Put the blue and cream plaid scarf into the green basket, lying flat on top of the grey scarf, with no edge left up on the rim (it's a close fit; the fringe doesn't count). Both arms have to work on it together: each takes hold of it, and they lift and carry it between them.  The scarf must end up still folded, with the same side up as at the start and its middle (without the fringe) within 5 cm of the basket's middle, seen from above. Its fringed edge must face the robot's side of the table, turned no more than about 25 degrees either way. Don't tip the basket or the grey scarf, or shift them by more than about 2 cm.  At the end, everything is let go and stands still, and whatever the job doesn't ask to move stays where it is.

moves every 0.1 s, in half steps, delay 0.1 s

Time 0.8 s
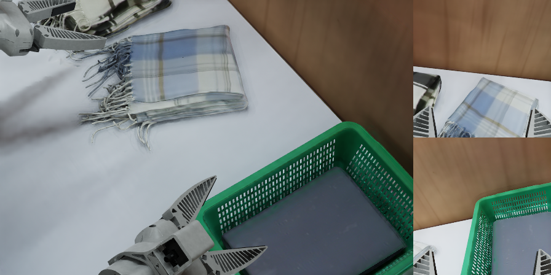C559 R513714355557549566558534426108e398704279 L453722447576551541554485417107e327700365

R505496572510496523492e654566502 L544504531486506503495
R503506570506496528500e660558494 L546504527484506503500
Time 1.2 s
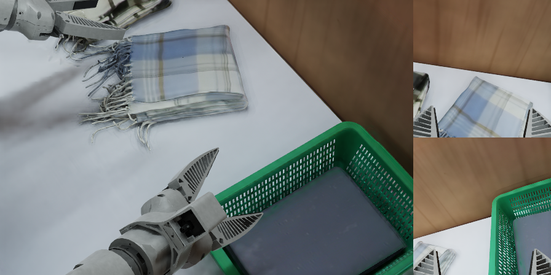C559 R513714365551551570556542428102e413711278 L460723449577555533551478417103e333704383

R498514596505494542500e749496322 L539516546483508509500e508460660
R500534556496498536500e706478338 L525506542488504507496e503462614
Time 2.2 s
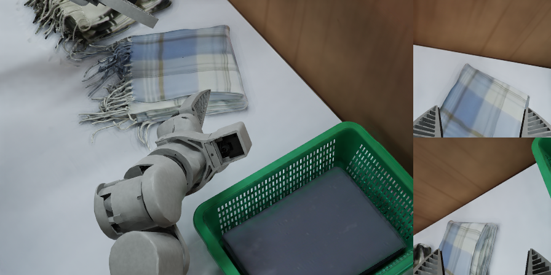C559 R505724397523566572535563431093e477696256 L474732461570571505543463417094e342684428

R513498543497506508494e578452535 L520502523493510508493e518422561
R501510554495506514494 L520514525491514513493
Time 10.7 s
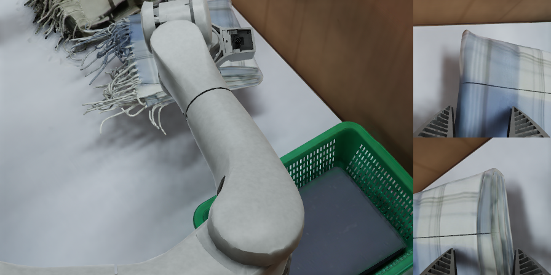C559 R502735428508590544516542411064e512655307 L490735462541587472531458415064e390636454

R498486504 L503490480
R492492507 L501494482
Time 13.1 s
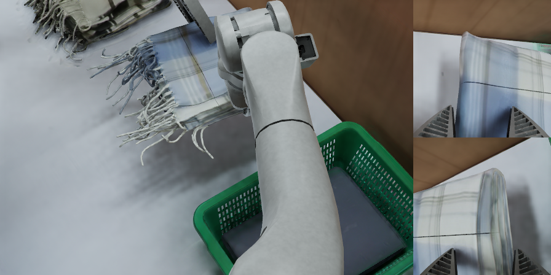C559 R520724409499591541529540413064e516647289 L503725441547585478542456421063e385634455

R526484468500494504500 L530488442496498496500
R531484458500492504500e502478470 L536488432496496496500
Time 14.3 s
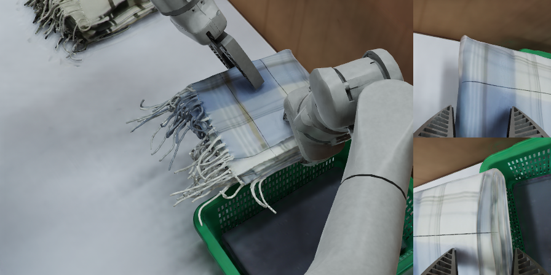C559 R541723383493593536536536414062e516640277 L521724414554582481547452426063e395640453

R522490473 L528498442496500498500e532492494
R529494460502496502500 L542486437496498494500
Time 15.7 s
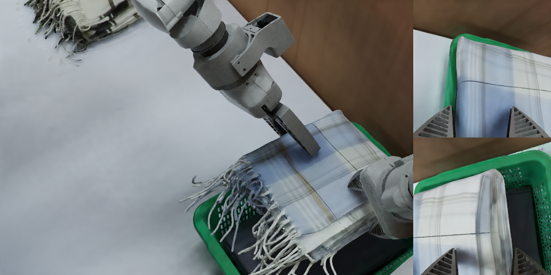C559 R563724355492594533540533415062e516638275 L541726384557580481549449429063e420640443

R504490494 L518494469496500498500
R500490500 L514496473e519478489
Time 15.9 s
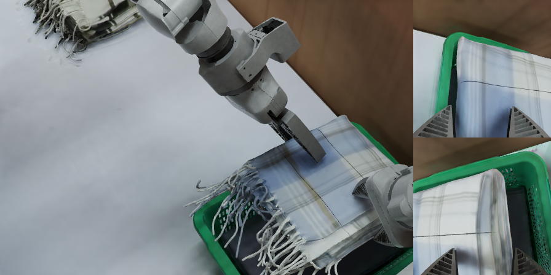C559 R564723353492594533540533415062e516638276 L542727382556580481549449429063e422639441

R494492506 L509496481e514472493
R494492506502498502500 L515482489
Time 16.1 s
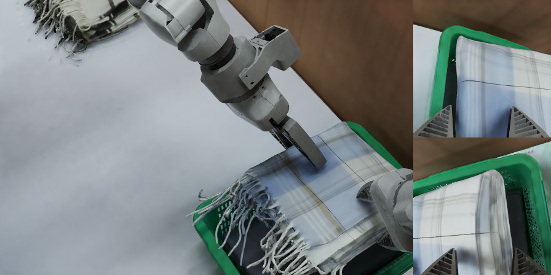C559 R565723352492594533540533415062e516638276 L542728381556581481549449429063e423638441

R494494506 L515486485
R494494504 L511492481
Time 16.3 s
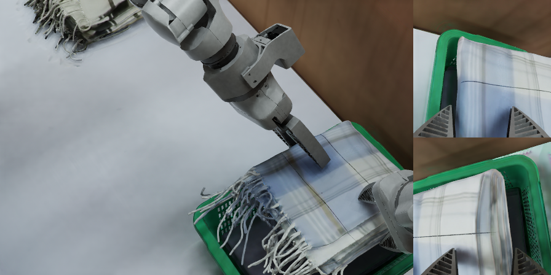C559 R565724351492594532540532414062e516638276 L543727380557580481549449429063e424637440

R494492506e500488494 L509492481e511482491
R492492507e500486494 L509494481e511478491
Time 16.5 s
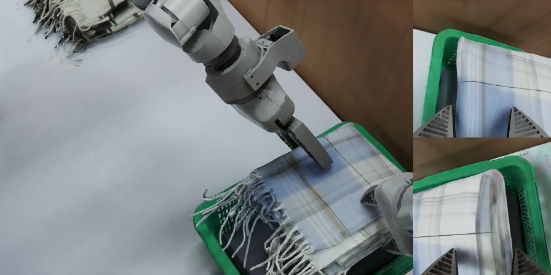C559 R565724350492594532540533414062e516637276 L543728379556581481549449429063e425636439

R499488508 L515486485
R493490510 L511488487
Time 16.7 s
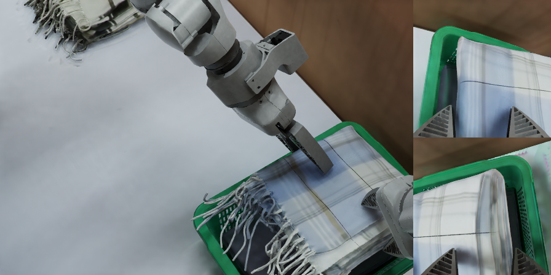C559 R567724350492594532540533414062e516636277 L545727379557580481549449429063e426635438

R489492511e499496492 L505490488
R487492513 L503492490
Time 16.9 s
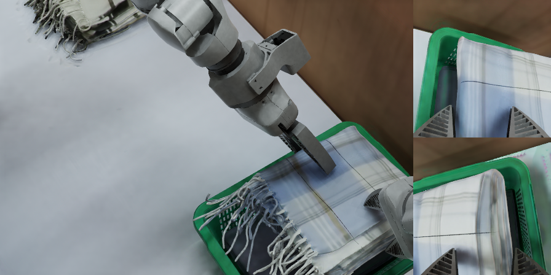C559 R567724349492594532540533414062e516636277 L545727378557580481549449429063e427634438

R487492515 L503492490
R487494515 L503492490
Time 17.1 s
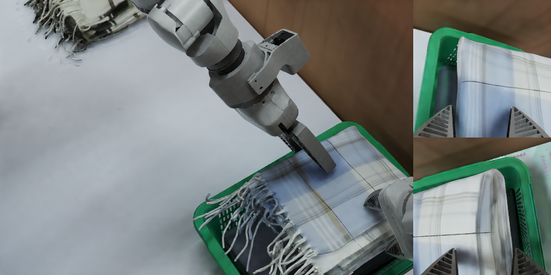C559 R567723349492594532540532414062e516636277 L545727378557580481549449429063e427634438

R487494515 L501492492
R489494515 L501492490
R489494515 L503492490
R487494515 L503492490
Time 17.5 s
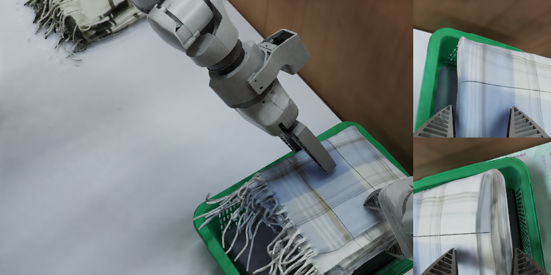C559 R567723349492594532540532414062e516636277 L545727378557580481549449429063e427634438

R487494513 L501492490
R487494515 L501492490
R487494515 L501492490
R487494515 L501492490
R485516511504500502507 L497514488
R482538507 L493536488
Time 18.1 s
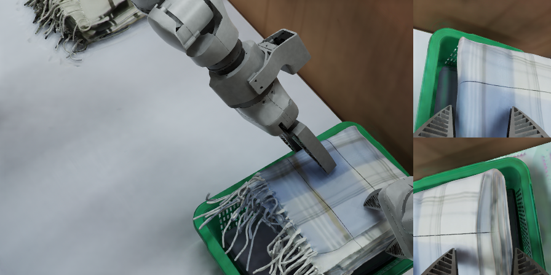C559 R566725349493594532541532415061e516636276 L545728379557580481549449429063e427635438

R484550505 L495546484500502498500
R487542509506500504514 L499540486
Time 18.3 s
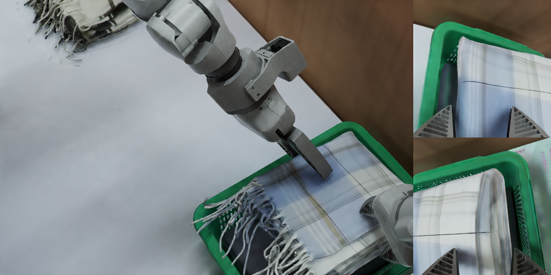C559 R566730348493594532541532414060e515638274 L544733378557580481549449429063e427637438

R489528509506500504500 L501526488500502500500
R491524509504502502495 L501520492504500504500
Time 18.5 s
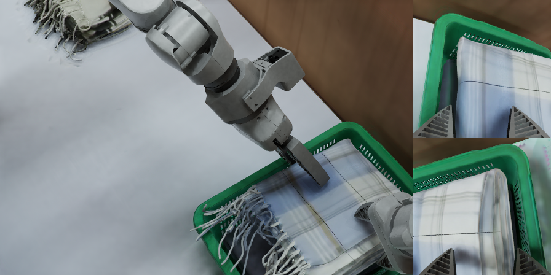C559 R565734348492594533540534415071e515641273 L544737377556581482549450429063e428639437

R495522508502502502495 L502518494506500506500
R495520508502500502495 L503512492506500504500
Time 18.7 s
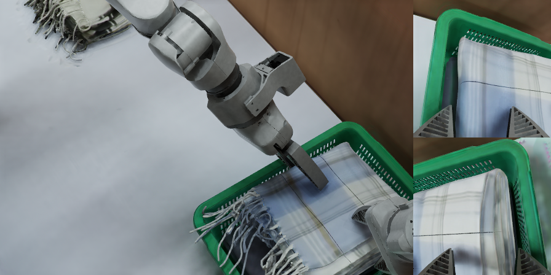C559 R565737348492594533540533414064e515641273 L544739377555582484550452428063e429639435

R493514510504500502495 L503508492504500502500e519484483
R495508512504500502495e500494500 L504506494504500502500e517480485
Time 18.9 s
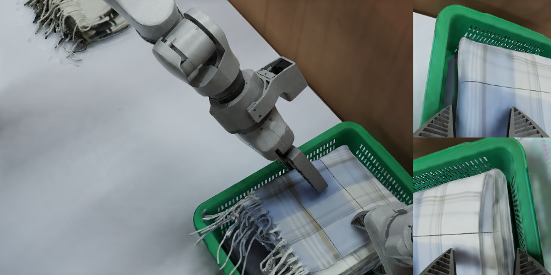C559 R565739347492594533540533414062e515642273 L543741377553583485551455427063e431638434

R493504516506500504500e502490504 L508496495504500502500
R495502518 L506496494504498504500
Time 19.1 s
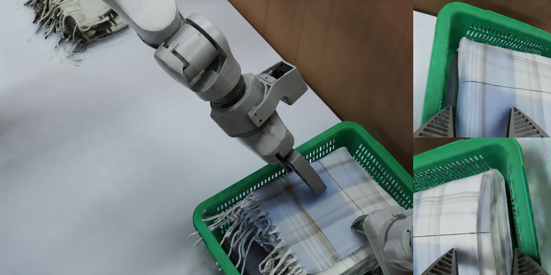C559 R565740347492594534539534415062e515642273 L544742377552584487551457426063e433637432

R493504516 L506498494506498504500
R491506515 L503500492506500504500e522476475
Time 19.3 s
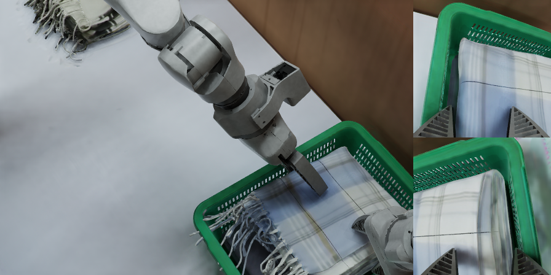C559 R565741348492594534540534415062e515642274 L544742377551586490553460425063e435635430

R489506515 L503500490e519474479
R489502515 L503494492
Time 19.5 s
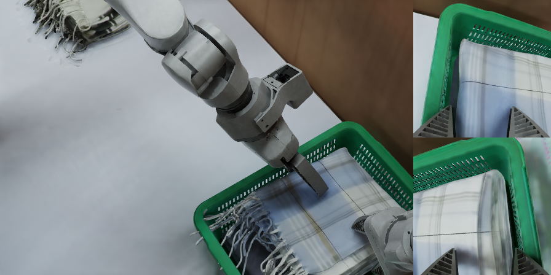C559 R565741348492594534540534415062e515642274 L544743377550586492554461425063e436634429

R489500515 L501494492
R489500513 L501496490
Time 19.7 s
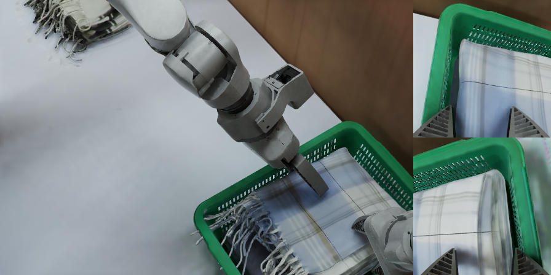C559 R565741348492594534540534415062e515642274 L544742377550586492554462425063e436633428

R489500513 L501496490
R489500513 L501496490
R489500513 L501496490
R489500513 L501496490
R489500513 L501496490
R489500513 L501496490
R489500513 L501496490
R489500513 L501496490
R489500513 L501496490
R489500513 L501496490
R489500513502500502519 L501496490498500500519
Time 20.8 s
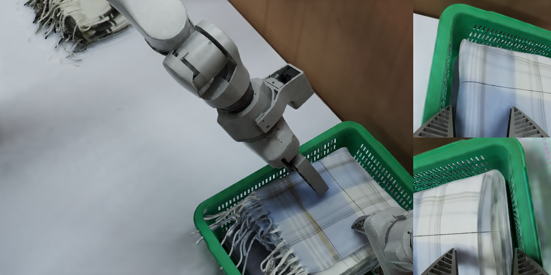C559 R565741348492594534540534415062e515642274 L544742377550586492554462425063e437633428

R489500513502500502519 L501496490498500500519
R492502507502500502510 L500498494500500502510
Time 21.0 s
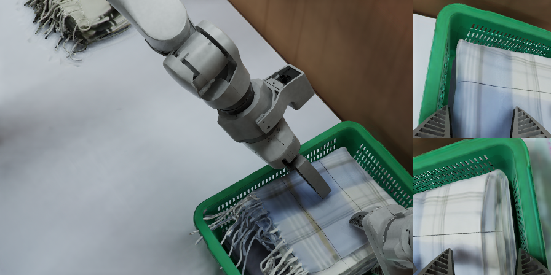C559 R564741350491593535540536415078e515642274 L545742376551586491553461425079e437633428

R498504498
R498504498
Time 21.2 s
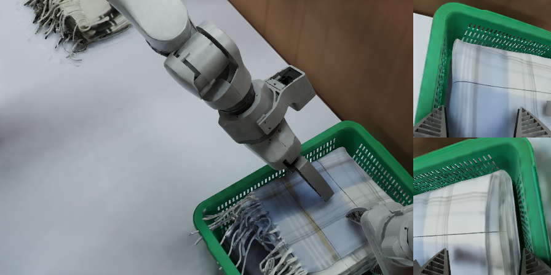C559 R564741350491593536540536416080e515642274 L545742376550586491553461425080e437633427

R498504496
R498504496
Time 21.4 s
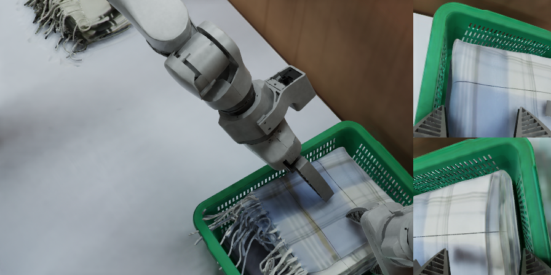C559 R564741350491593536540536416080e515642274 L545742376550586491553461425080e437633427

R496482500 L500480496
R492462505 L503458492
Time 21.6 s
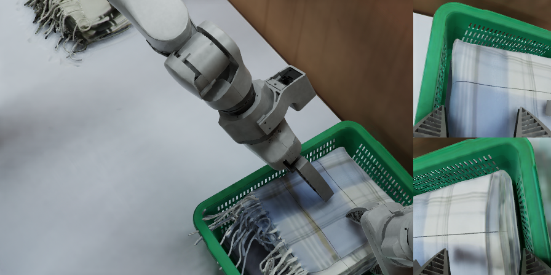C559 R564740350491593535539536415080e515641273 L544741376549587491554462425080e437632427

R496434502498500500500 L506430498502500500500
R500418494496500498500 L500418506504498502500
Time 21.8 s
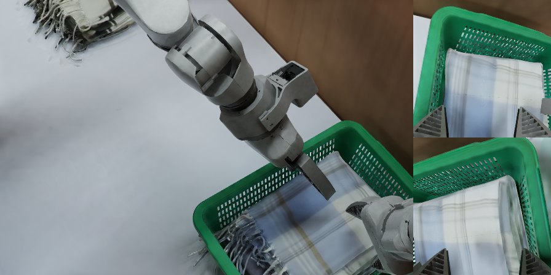C559 R563734351491593535539535415080e515638273 L544735374549587491554462425080e437629427

R505402490494500496500 L499404512506498502500
R507394488494500494500 L497396516508498503500
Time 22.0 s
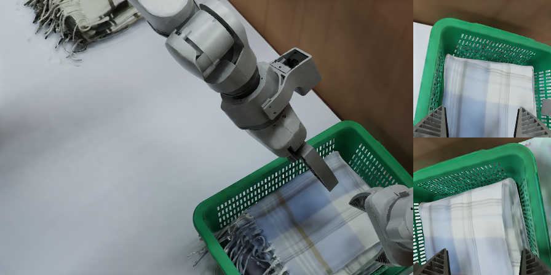C559 R563725350492594533539533414080e515634273 L544726375548588493555464425080e436623428

R508432493 L501434512
R502472500 L504474506
